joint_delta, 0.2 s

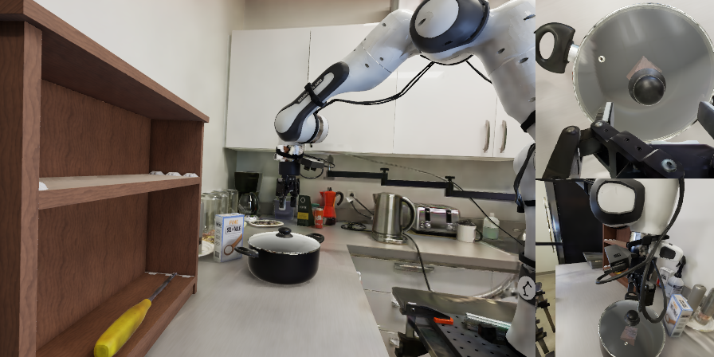R joints -14 22 -22 -106 8 126 -21, 522 -347 218, -3 0 -100, 30 95 -1, 87. Camera 424 530 354, 19 -98 -4, -98 -20 5

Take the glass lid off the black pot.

R493523511479525556486499
